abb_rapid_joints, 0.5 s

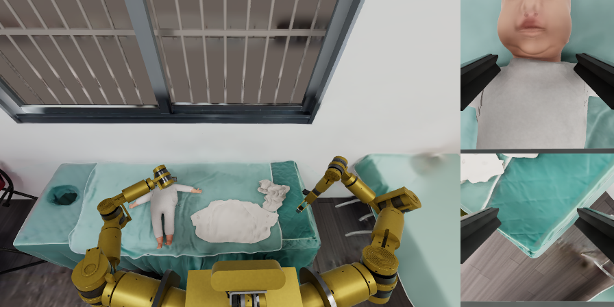R joints -30 32 45 -102 77 108 11, 418 -404 152, 7 5 -100, 64 -77 0, 90. L joints 17 57 -8 -71 -53 84 -69, 634 440 77, 33 20 -92, 25 -96 -12, 90. Camera -87 47 1286, 62 -3 -78, -3 -100 1
T_ROB_R: MoveAbsJ [-29.5,32.1,45.4,-102.5,76.6,108.2,11.3], vmax, fine, tool0;
T_ROB_R: g_MoveTo 89.9;
T_ROB_L: MoveAbsJ [17.0,56.8,-7.9,-71.3,-53.5,83.6,-69.0], vmax, fine, tool0;
T_ROB_L: g_MoveTo 89.8;

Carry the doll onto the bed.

T_ROB_R: g_MoveTo 90.9;
T_ROB_L: MoveAbsJ [18.3,58.5,-6.3,-65.3,-53.5,79.3,-66.3], vmax, fine, tool0;
T_ROB_L: g_MoveTo 91.0;
